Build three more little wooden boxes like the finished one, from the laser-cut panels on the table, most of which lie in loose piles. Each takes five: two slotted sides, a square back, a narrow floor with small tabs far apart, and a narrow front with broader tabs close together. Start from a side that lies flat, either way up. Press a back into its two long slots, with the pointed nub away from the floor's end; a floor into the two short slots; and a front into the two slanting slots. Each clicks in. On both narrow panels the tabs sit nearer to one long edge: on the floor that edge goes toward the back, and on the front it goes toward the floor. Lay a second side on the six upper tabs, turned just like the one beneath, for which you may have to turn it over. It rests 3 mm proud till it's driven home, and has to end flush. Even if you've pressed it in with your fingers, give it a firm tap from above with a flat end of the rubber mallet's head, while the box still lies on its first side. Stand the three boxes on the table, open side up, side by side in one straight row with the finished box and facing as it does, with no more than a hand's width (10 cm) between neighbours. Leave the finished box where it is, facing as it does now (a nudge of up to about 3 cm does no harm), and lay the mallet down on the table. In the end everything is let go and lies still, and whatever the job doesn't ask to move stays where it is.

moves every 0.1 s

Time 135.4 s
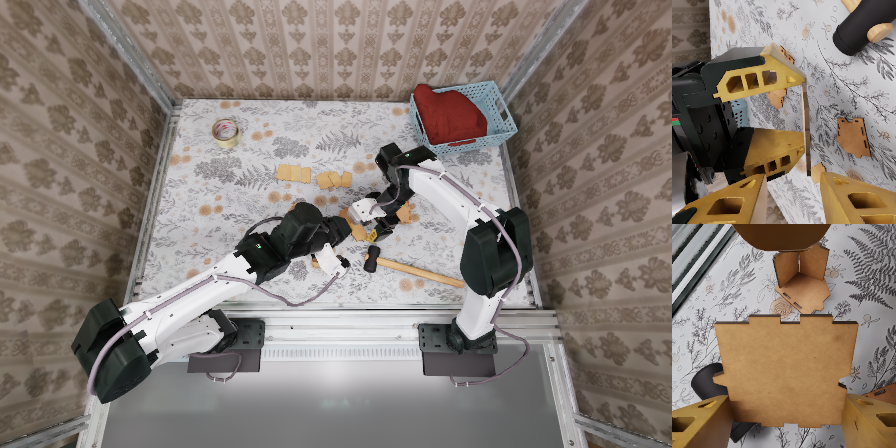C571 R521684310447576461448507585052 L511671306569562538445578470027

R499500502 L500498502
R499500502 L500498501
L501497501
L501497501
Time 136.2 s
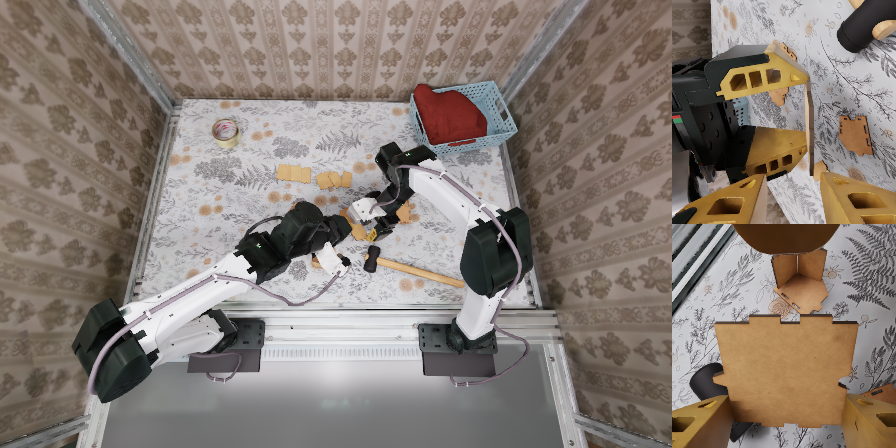C571 R520684310447576462448507585052 L511670306568562539446578470027

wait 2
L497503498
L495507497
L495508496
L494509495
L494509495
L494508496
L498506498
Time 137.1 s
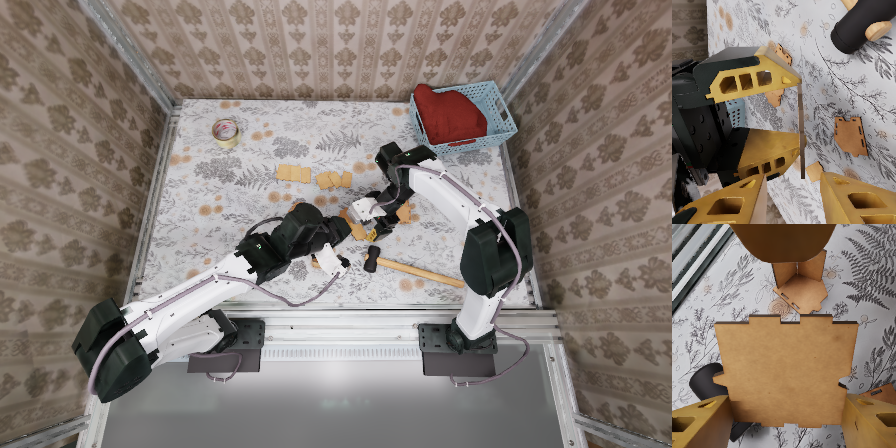C571 R520684310447576462448507585052 L511671306568563538445578470027

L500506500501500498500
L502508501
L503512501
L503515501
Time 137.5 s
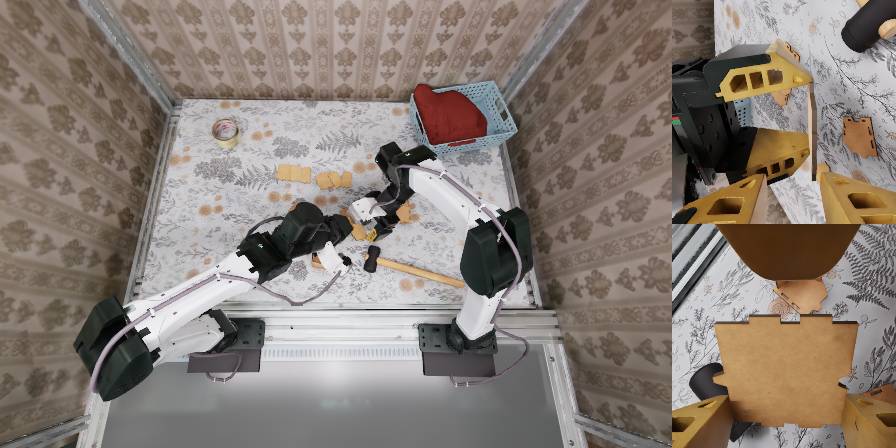C571 R520684310447576462448507585052 L512671307569561539447579471027

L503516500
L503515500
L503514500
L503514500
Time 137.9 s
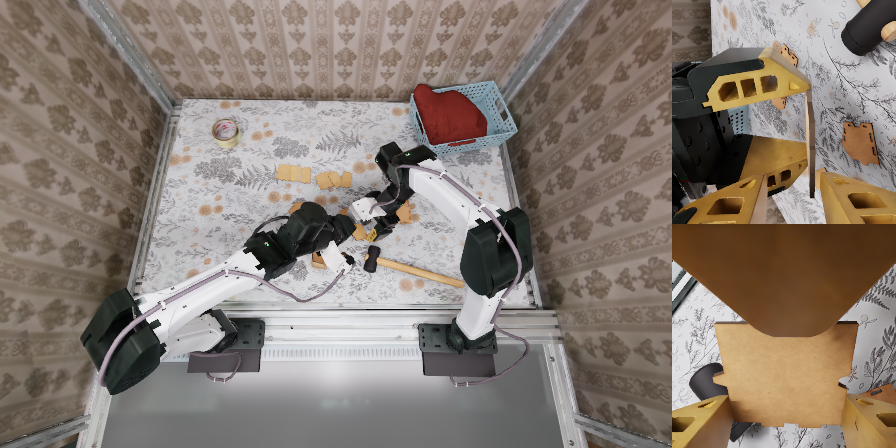C571 R520684310447576462448507585052 L514674308569561539447579470027

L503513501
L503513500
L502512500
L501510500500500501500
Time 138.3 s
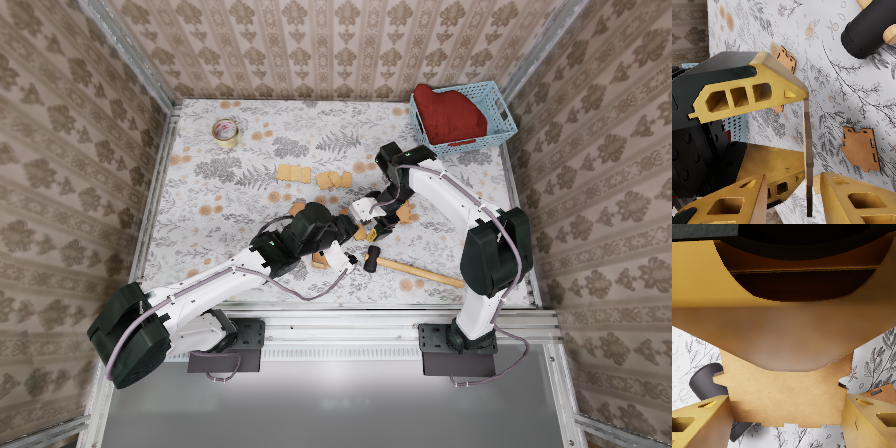C571 R520684310447576462448507585052 L515676309569561539446579470027

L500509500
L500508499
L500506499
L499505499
